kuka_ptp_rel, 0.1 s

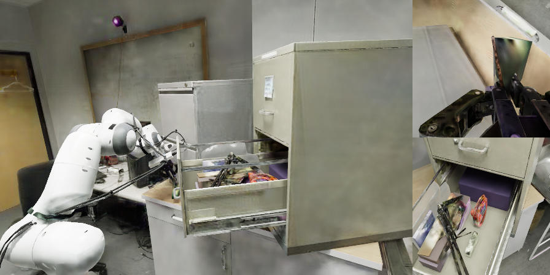R joints 23 36 3 -83 -27 122 2, 699 249 137, 24 -28 -93, -56 74 -36, 15. Camera -170 -598 659, 80 55 -23, 56 -83 -5

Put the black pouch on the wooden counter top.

PTP_REL {A1 0.03, A2 0.56, A3 -0.13, A4 -0.26, A5 -0.15, A6 0.73, A7 0.35}
GRIP(0.4)
